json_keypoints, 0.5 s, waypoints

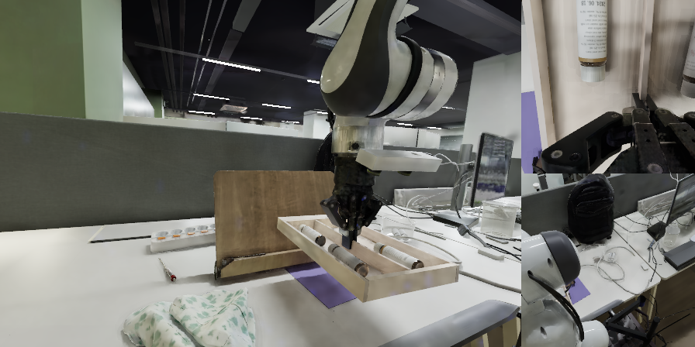R 343 -8 142, -2 0 -100, 8 100 0, 5. Camera 51 311 305, 92 -39 -10, -38 -92 5
{"arm": {"points": [345.8, -7.5, 262.1, 342.0, -20.2, 142.2, 344.0, 4.6, 142.1]}}

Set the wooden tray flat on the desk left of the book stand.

{"arm": {"points": [344.2, 85.3, 264.3, 342.4, 75.9, 144.3, 344.0, 96.0, 144.4]}}
